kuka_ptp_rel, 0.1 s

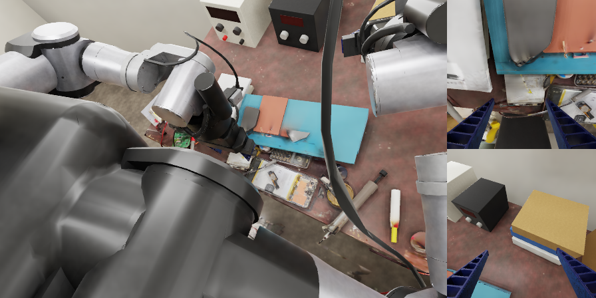R joints 0 -49 -13 -126 -51 60 -86, 448 -322 224, 79 21 -57, 27 -96 2, 103. L joints -69 21 -80 -99 61 84 -3, 226 -27 29, 0 0 -100, -5 -100 0, 78. Camera 16 -334 705, 28 43 -86, 32 -88 -34

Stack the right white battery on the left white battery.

L: PTP_REL {A1 0.24, A2 -0.16, A3 -0.28, A4 0.42, A5 -0.24, A6 -0.35, A7 0.21}
L: GRIP(78.5)
